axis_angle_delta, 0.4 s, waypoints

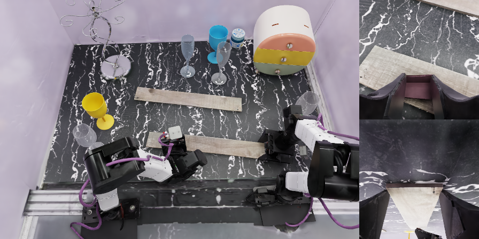R 173 -273 12, 3 16 -99, -98 21 0, 69. L 241 74 33, 95 16 -26, 17 -99 0, 36. Camera -174 47 962, 47 -1 -88, -8 -100 -3

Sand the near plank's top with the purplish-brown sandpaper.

right position: -0.3 -0.3 -1.1; rotation: -0.77 0.37 -0.52 1.9; gripper: 5.0
left position: -1.5 -7.3 -0.2; rotation: -0.72 0.35 -0.60 7.8; gripper: 0.0
